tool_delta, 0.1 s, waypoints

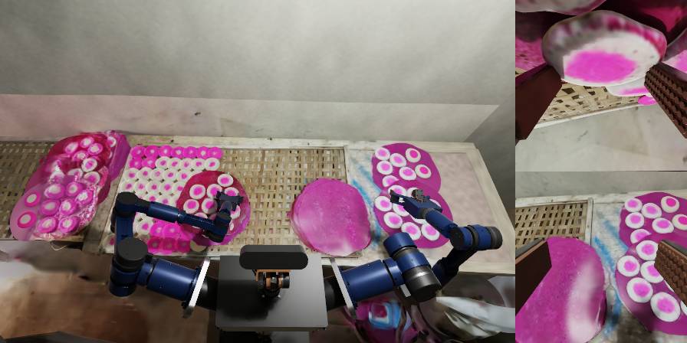R 540 998 503, -2 65 76, 100 7 -3, 75. L -135 1315 659, 0 72 69, -97 -16 17, 65. Camera 1352, 0 86 51, 100 0 0

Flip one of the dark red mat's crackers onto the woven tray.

R500500500500500500500 L497501496500501500480
